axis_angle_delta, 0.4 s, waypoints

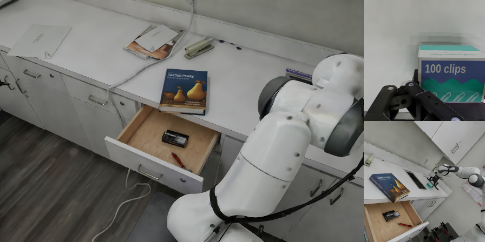R 673 -280 44, 0 0 -100, -100 1 0, 74. Camera -200 2 860, 59 27 -76, 42 -91 1

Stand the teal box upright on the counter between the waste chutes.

position: 0.4 -0.1 -1.4; rotation: 0.35 0.94 -0.02 0.2; gripper: 8.8
